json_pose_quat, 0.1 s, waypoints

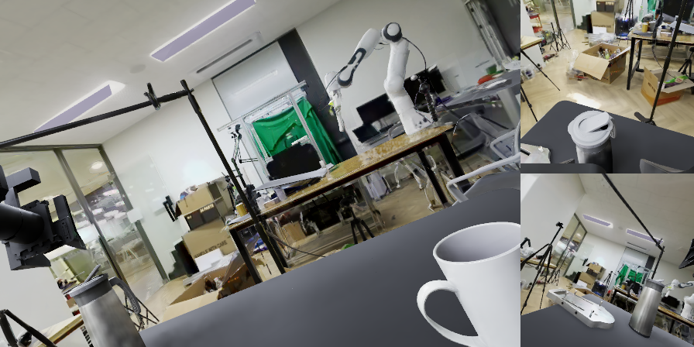R 561 293 313, 84 45 -30, 47 -88 -2, 72. Camera 104 -339 283, 94 35 0, 31 -84 -45
{"arm": {"position": [0.561, 0.293, 0.313], "rotation": [0.150, -0.784, -0.188, -0.572], "gripper": 0.072}}

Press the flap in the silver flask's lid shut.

{"arm": {"position": [0.569, 0.306, 0.291], "rotation": [0.142, -0.789, -0.195, -0.565]}}
